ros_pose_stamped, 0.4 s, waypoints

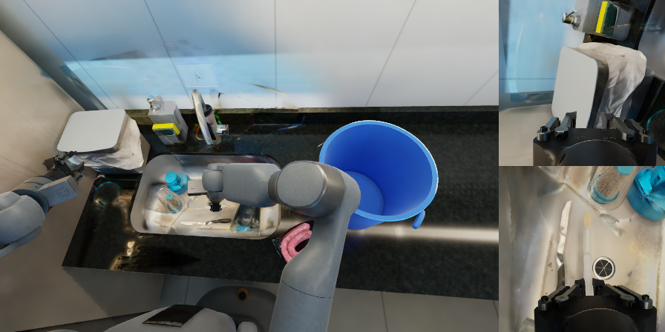R 446 56 -81, 1 26 -96, 99 16 6, 12. L 470 388 266, 76 31 -57, -53 -22 -82, 37. Camera 165 -201 842, 45 13 -89, 7 -99 -10
right_pose: {position: {x: 0.4456, y: 0.0562, z: -0.0806}, orientation: {x: -0.641, y: -0.756, z: -0.106, w: 0.080}}
right_gripper: {position: 0.0118}
left_pose: {position: {x: 0.4700, y: 0.3884, z: 0.2659}, orientation: {x: -0.738, y: 0.493, z: -0.257, w: 0.383}}
left_gripper: {position: 0.0367}

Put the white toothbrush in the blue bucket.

right_pose: {position: {x: 0.4177, y: 0.0234, z: 0.0454}, orientation: {x: -0.640, y: -0.757, z: -0.106, w: 0.079}}
right_gripper: {position: 0.0000}
left_pose: {position: {x: 0.4701, y: 0.3885, z: 0.2657}, orientation: {x: -0.738, y: 0.492, z: -0.257, w: 0.383}}
left_gripper: {position: 0.0357}
